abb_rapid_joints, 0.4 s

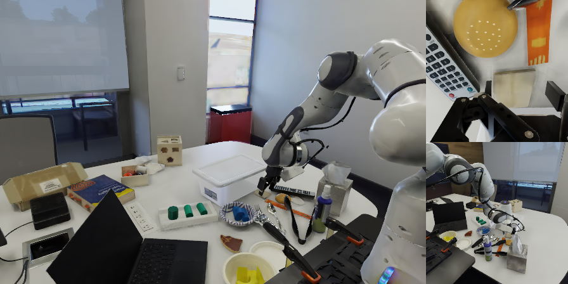R joints -40 64 12 -95 -12 168 -29, 605 -292 26, 20 2 -98, -7 100 1, 73. Camera -87 588 664, 73 -59 -34, -61 -79 3
MoveAbsJ [-39.5,63.7,11.6,-95.1,-11.5,168.3,-29.2], vmax, fine, tool0;
g_MoveTo 73.4;

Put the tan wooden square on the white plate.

MoveAbsJ [-38.7,67.7,11.3,-90.5,-11.6,168.8,-29.3], vmax, fine, tool0;
g_MoveTo 73.9;
